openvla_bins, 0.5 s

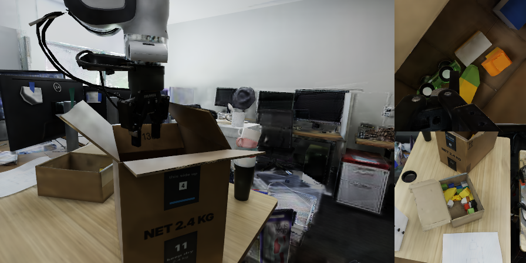R -118 17 480, -8 95 31, 47 -24 85, 62. Camera 382, 5 -98 -20

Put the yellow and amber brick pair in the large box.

101 94 153 109 63 105 179
